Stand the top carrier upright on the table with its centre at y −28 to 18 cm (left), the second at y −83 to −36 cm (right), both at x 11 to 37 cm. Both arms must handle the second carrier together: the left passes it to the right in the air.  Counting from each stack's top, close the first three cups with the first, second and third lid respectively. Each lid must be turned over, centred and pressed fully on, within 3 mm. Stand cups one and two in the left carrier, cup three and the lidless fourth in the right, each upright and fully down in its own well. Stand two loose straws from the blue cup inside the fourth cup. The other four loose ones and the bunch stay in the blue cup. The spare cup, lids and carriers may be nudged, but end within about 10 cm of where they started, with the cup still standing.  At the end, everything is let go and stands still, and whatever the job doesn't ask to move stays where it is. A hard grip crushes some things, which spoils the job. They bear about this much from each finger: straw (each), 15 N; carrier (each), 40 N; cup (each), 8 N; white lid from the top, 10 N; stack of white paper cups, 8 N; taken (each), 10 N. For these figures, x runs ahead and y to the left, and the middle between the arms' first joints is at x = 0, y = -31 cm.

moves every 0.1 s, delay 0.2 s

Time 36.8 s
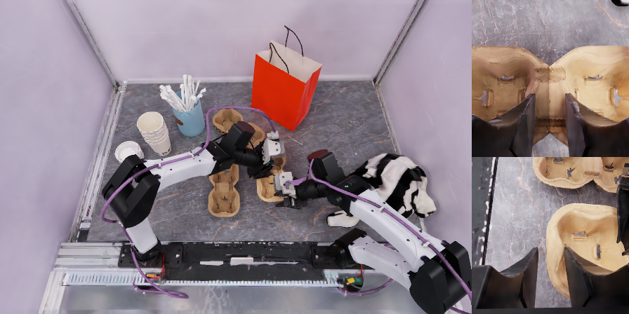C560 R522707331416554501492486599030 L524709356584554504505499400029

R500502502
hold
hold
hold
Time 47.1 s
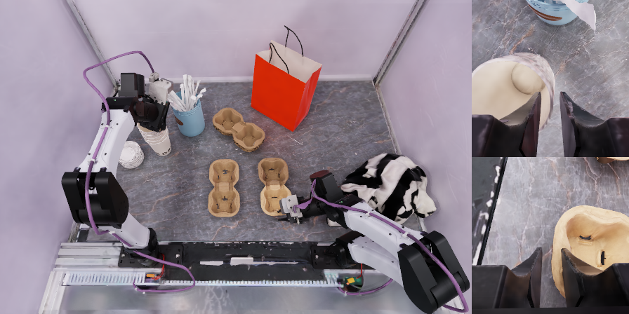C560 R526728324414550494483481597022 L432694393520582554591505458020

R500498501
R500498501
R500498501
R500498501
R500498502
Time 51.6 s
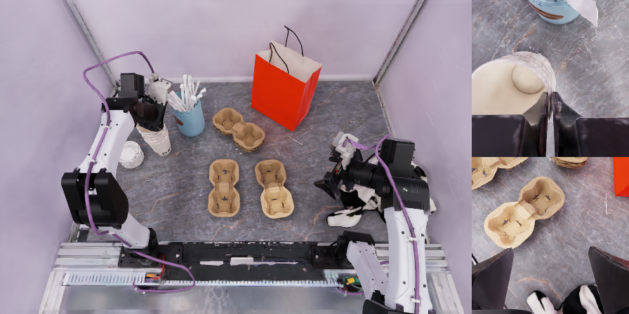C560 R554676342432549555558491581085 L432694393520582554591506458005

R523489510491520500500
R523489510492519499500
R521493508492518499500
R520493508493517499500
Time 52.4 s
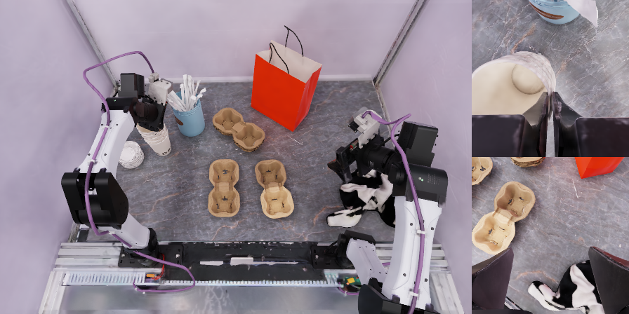C560 R563665348449553568578496562085 L432694393520582554591506458005

R512500504496510499500
R512498505496510499500
R513498505496510499500
R512499504496509499500
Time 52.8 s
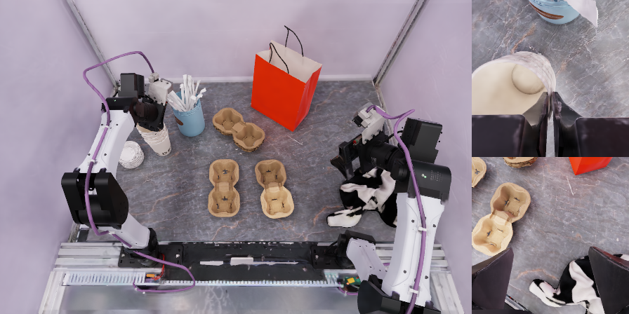C560 R565664349452554569581498558085 L432694393520582554591506458005

R511502504497508499500
R509503502497507499500
R508504502497506499500
R508503502498506499500
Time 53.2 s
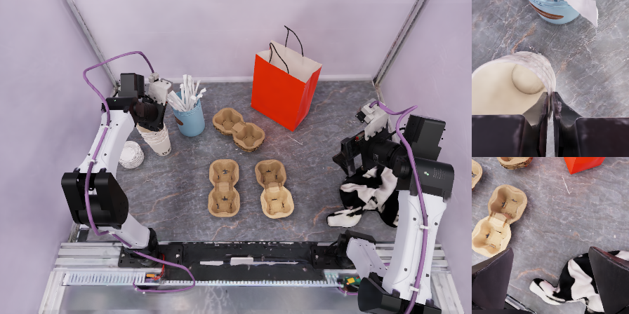C560 R566662350454554570583499555085 L432694393520582554591506458005

R508503502498506498500
R508503502498506498500
R506503502498505498500
R504502502499503499500
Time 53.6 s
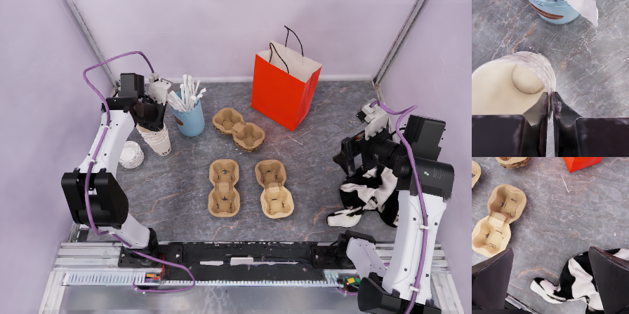C560 R567663350456555571585499553085 L432694393520582554591506458005

R502500502
hold
hold
hold
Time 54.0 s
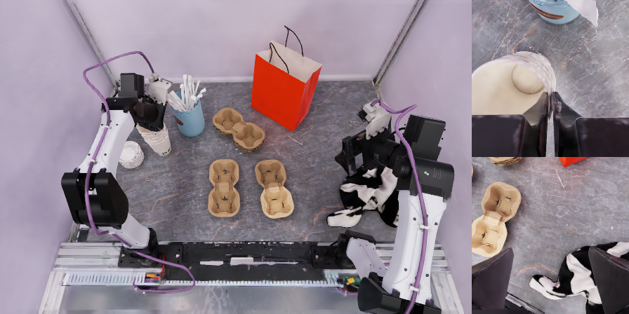C560 R568664350460557572587499550085 L432694393520582554591506458005

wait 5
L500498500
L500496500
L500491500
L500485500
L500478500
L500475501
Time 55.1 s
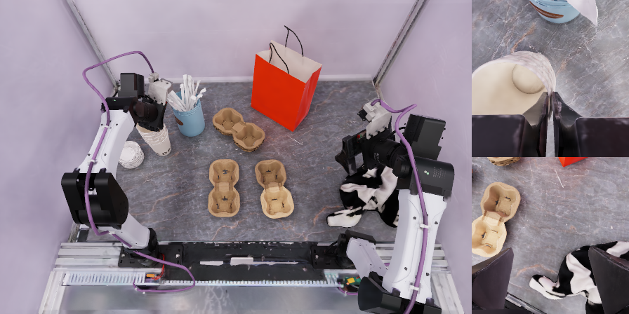C560 R569664350460557572587499549085 L431693393519582554591506458005

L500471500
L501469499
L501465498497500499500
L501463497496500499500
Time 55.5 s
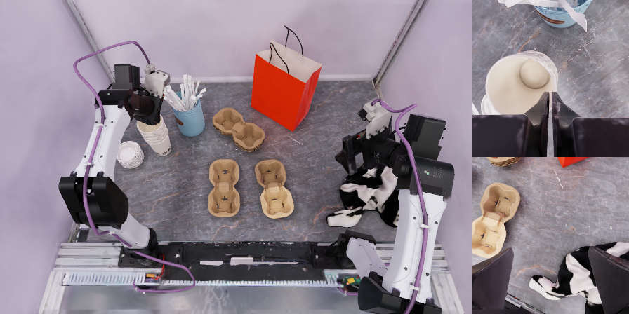C560 R569663350460557572587499549085 L431684393519580557591508459003

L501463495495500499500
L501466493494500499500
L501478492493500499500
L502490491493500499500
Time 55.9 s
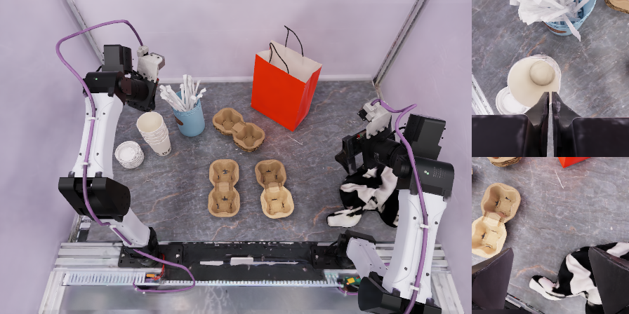C560 R568663350460557572587499550085 L431668395519578559591509459003

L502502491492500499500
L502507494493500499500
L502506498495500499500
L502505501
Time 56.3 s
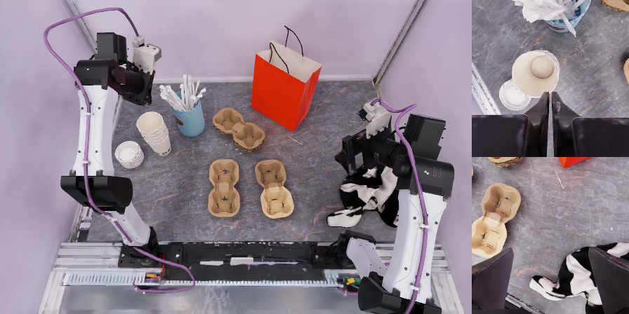C560 R568663350459557572587499550085 L431662393519580557591508459003

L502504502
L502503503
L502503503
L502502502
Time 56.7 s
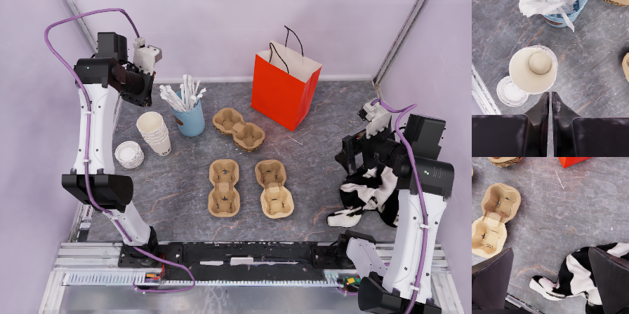C560 R568663350459557572587499550085 L431663392519582554591506458003

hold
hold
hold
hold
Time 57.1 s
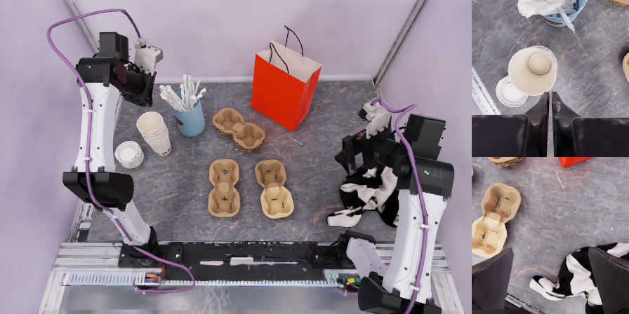C560 R568663350459557572587499550085 L431664393519582553591506458003

L501505501501498499517
L501511502501495499517
L501526505501488499513
L500531507502484500500
L498523508505483501500
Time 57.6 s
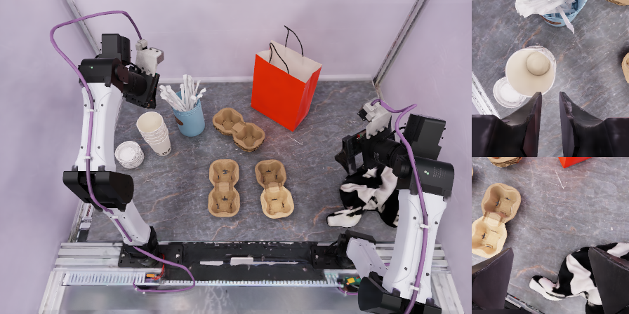C560 R568663350459557572587499550085 L432667393519583552591504460019

L496514511508484501500
L494509512509485501500
L494508510508486501500
L495507509507488501500
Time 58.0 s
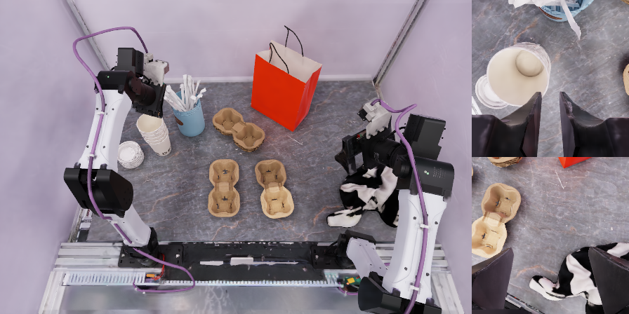C560 R568663350459557572587499550085 L433678393513585550596503471019

L495505508507489501500
L495503506506491501500
L495501504506492501500
L495500503506493501500
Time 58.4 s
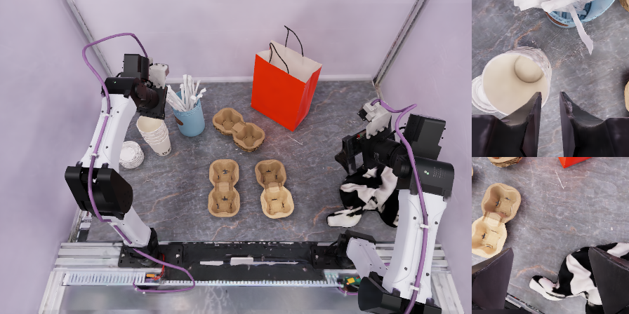C560 R568663350459557572587499550085 L433683395508585553598503480019

L495501502505494501500
L495501501505494502500
L496498501505495502500
L496497500505496502500
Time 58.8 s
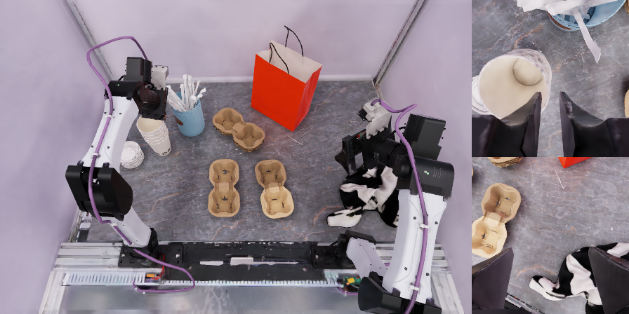C560 R568663350459557572587499550085 L433686396506584554599503484019

L496495500505497501500
L495494499505497501500
L495494499504497501500
L494494499504497501500
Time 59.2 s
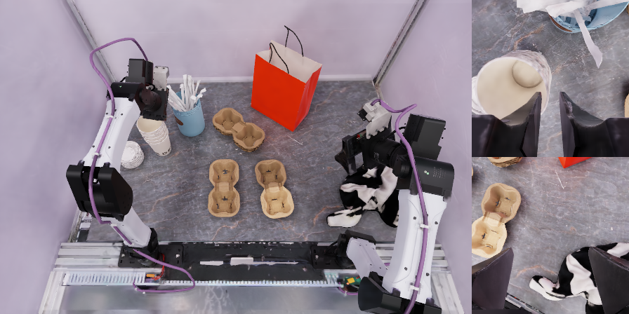C560 R568663350459557572587499550085 L433687397505584555599504486019

L495494499503498501500
L496496500
L497499501
L498502501
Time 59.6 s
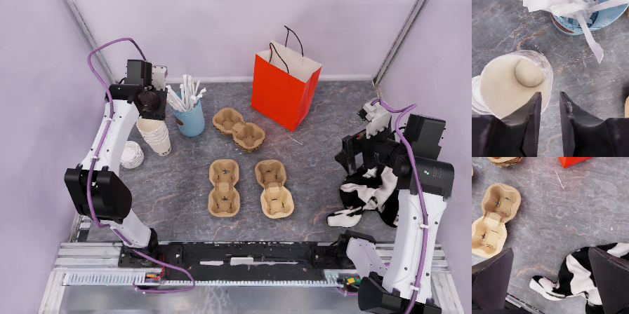C560 R568663350459557572587499550085 L433685396504582557599505487019

L499503500
L500503500
L500502500
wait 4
L500505500
L499508500
L499514500
L499516500
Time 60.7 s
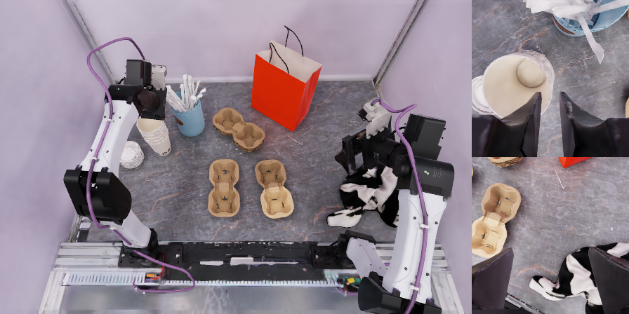C560 R568663350459557572587499550085 L432685396503582558599505488019

L499514501
L499508502
L499504503503500500500
L499503503503500500500
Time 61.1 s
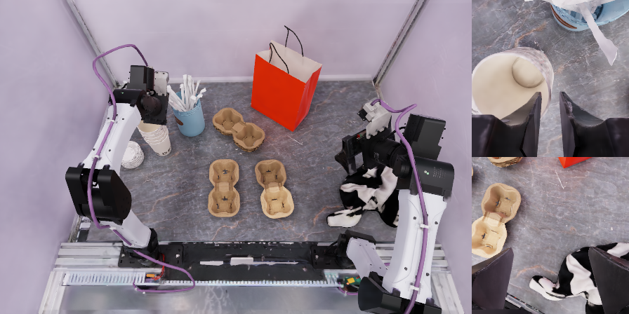C560 R568663350459557572587499550085 L432691395503583555599505487019

L499504502
L498503502
L498501502503500500500
L498498502503500500500
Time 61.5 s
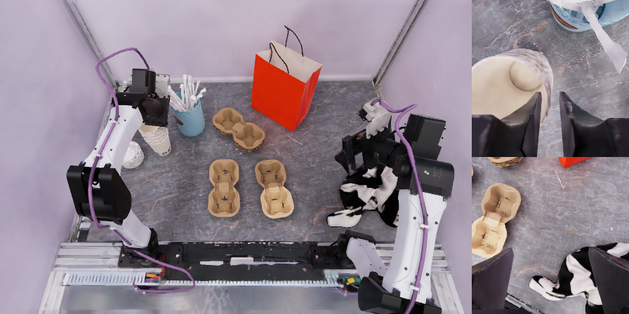C560 R568663350459557572587499550085 L432694396503583555599505487019

L498496502503500500500
L498495501
L498495500
L498495500
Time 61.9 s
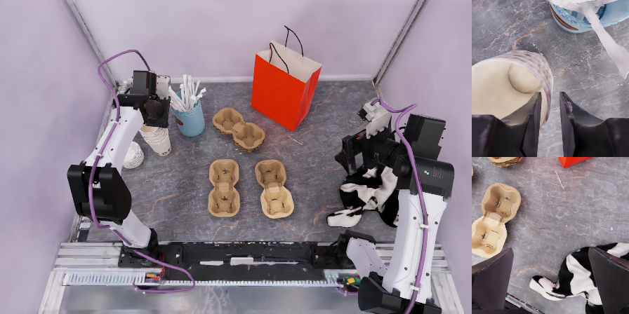C560 R568663350459557572587499550085 L433695396503583556599505488019

L498495500
L498495500
L499496500
L500498500
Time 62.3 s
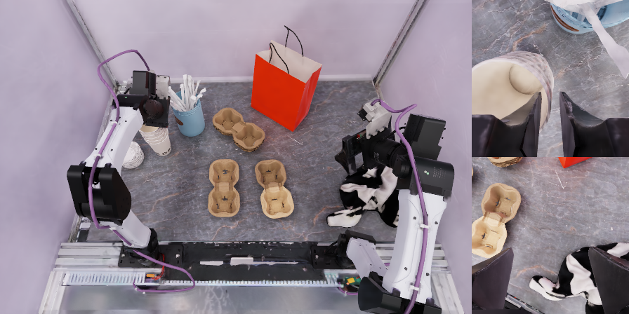C560 R568663350459557572587499550085 L432695396503582557599505488019

hold
hold
hold
hold
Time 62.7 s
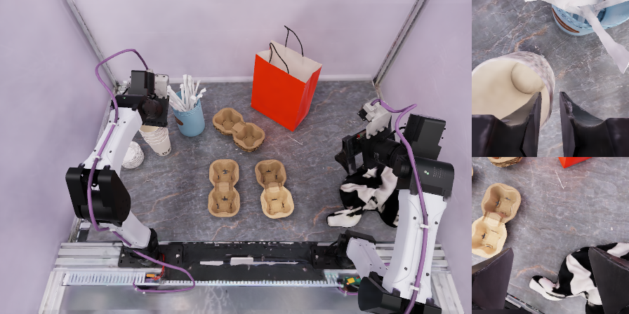C560 R568663350459557572587499550085 L432694396503582558599505488019

hold
L500501500500500500487
L500501500500500500487
L500501500500500500491
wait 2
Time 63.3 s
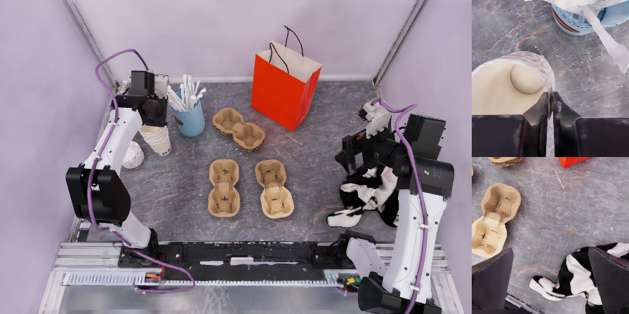C560 R568663350459557572587499550085 L432694396503582558599505488005

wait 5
L500498500
L500496500
L500491500
L500485499
L500477499
L500470499
L500464499
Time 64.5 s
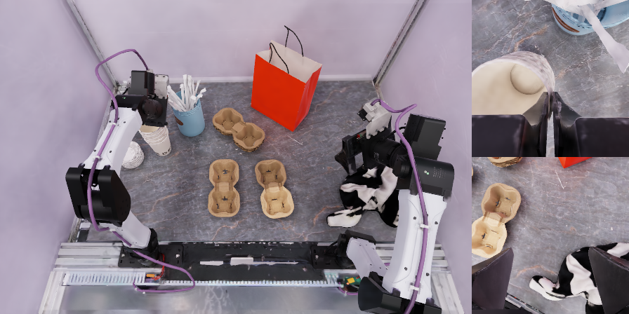C560 R568663350459557572587499550085 L432693396503582558599505488005

L500463497
L500459496497500500500
L500459495495500501500
L500463494493500501500
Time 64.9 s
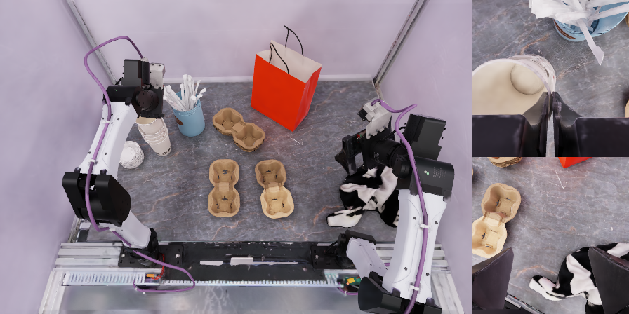C560 R568663350459557572587499550085 L432681397503579562599505488005

L500467492492501501500
L500480490491501501500
L501490488491501501500
L501502488491500501500
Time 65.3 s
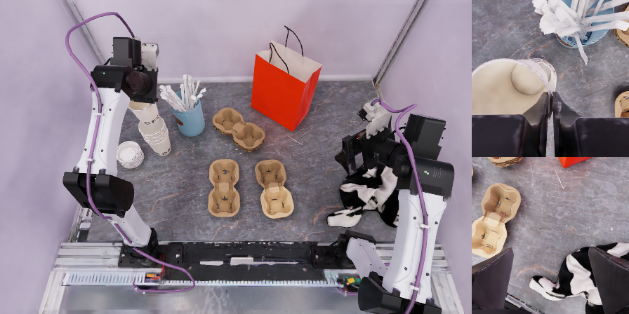C560 R568663350459557572587499550085 L432665399503577564599505489005

L501506491492500501500
L501507495494500501500
L500505498495500500500
L500504499497500500500
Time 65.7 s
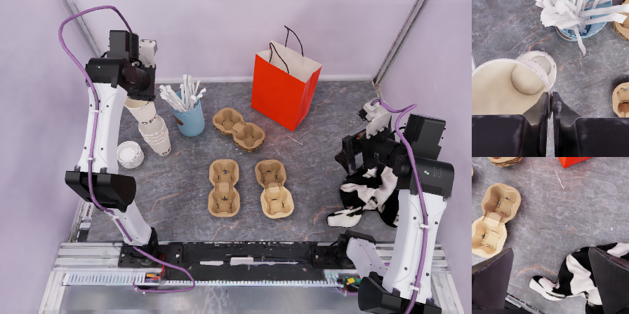C560 R568663350459557572587499550085 L432663396503580560599505488005

L501504500
L501504500
L501503500
hold
